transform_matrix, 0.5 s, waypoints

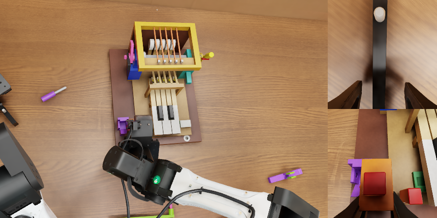R 291 99 75, 69 4 -72, 5 -100 -1, 26. L 427 480 23, 22 16 -96, 63 -78 2, 47. Camera 140 206 860, 27 -23 -93, -6 -97 23
right matrix: 0.723 0.048 0.689 0.291 0.025 -0.999 0.044 0.099 0.690 -0.015 -0.724 0.075; gripper: 0.026
left matrix: 0.747 0.628 0.218 0.427 0.609 -0.778 0.156 0.480 0.268 0.016 -0.963 0.023; gripper: 0.047

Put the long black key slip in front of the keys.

right matrix: 0.726 0.055 0.686 0.289 0.025 -0.998 0.053 0.100 0.687 -0.021 -0.726 0.075; gripper: 0.000
left matrix: 0.752 0.626 0.206 0.424 0.605 -0.780 0.160 0.483 0.261 0.004 -0.965 0.019; gripper: 0.046
